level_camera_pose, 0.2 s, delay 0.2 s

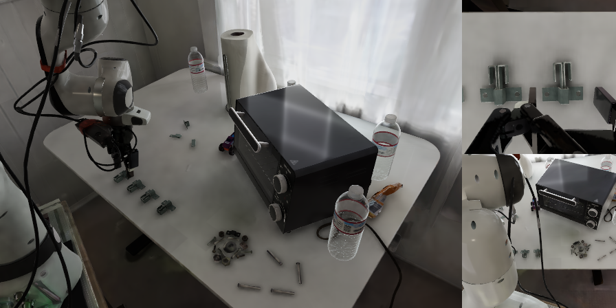R -390 627 741, -17 97 -18, -74 0 67, 67. Camera 647, -5 62 78, 100 9 0
R402657435483597482426500567067

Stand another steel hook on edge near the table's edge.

R409647439493599485432507573066
